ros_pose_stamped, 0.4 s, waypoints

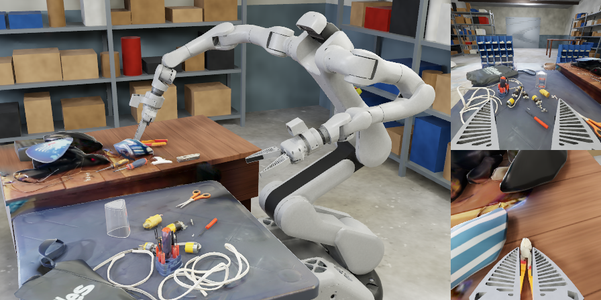R 605 -530 104, 42 -7 -90, -17 -98 0, 22. L 349 247 232, 94 -3 -33, -3 -100 1, 119. Camera 989 1682 864, -33 -88 -34, -94 35 0
right_pose: {position: {x: 0.6054, y: -0.5299, z: 0.1037}, orientation: {x: 0.972, y: -0.086, z: 0.218, w: 0.017}}
right_gripper: {position: 0.0217}
left_pose: {position: {x: 0.3493, y: 0.2473, z: 0.2321}, orientation: {x: 0.815, y: -0.009, z: 0.580, w: 0.015}}
left_gripper: {position: 0.1190}

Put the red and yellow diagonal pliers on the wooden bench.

right_pose: {position: {x: 0.6010, y: -0.5289, z: 0.0931}, orientation: {x: 0.973, y: -0.086, z: 0.214, w: 0.017}}
right_gripper: {position: 0.0383}
